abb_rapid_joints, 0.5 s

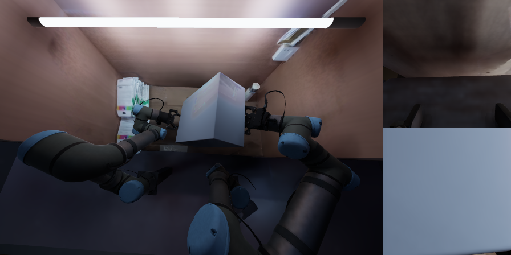R joints 46 -108 116 -75 -44 -136, 427 -263 305, 32 72 -62, 95 -24 21, 87. L joints 72 -66 126 -172 -150 -115, 456 57 118, -8 -87 -49, 100 -9 0, 87. Camera 214 -48 895, 25 3 -97, 4 -100 -2
T_ROB_R: MoveAbsJ [46.2,-108.0,115.8,-74.8,-44.0,-136.1], vmax, fine, tool0;
T_ROB_R: g_MoveTo 87.3;
T_ROB_L: MoveAbsJ [72.1,-65.6,126.3,-171.7,-149.8,-114.8], vmax, fine, tool0;
T_ROB_L: g_MoveTo 87.4;

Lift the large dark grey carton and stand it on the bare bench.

T_ROB_R: MoveAbsJ [45.2,-105.3,117.1,-77.2,-44.1,-139.2], vmax, fine, tool0;
T_ROB_L: MoveAbsJ [70.3,-61.3,126.6,-180.0,-148.5,-119.3], vmax, fine, tool0;
T_ROB_L: g_MoveTo 87.3;
